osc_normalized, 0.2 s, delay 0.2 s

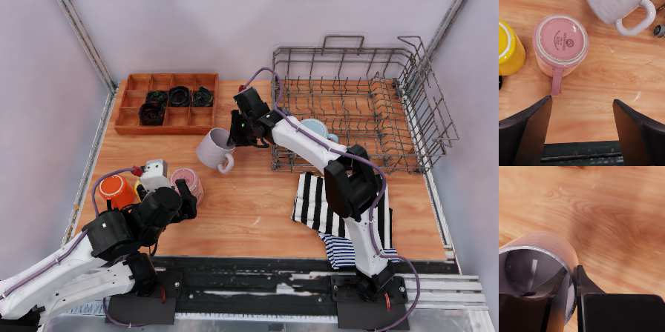R 404 82 116, 44 50 -75, 22 -86 -45, 7. L 177 196 182, 82 -12 -55, 3 -97 25, 68. Camera -166 -1 948, 50 3 -86, 2 -100 -2

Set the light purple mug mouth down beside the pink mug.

[-0.058, -0.066, 0.084, 0.146, 0.117, -0.068, 1.00, 0.031, -0.094, 0.102, -0.209, -0.034, 0.013, -0.58]
